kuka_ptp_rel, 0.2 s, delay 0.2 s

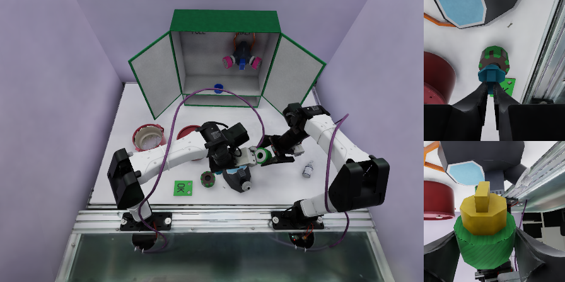R joints 9 86 70 -79 -30 82, 210 -154 162, -18 48 -86, -96 -27 5, 62. L joints -61 99 90 -68 4 25, 167 15 149, 3 -22 -97, -100 -7 -1, 9. Camera -107 37 850, 49 0 -87, -1 -100 0

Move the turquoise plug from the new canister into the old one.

R: GRIP(20.9)
L: PTP_REL {A1 -0.07, A2 0.83, A3 -0.68, A4 0.68, A5 -0.01, A6 -0.02}
L: GRIP(0.0)
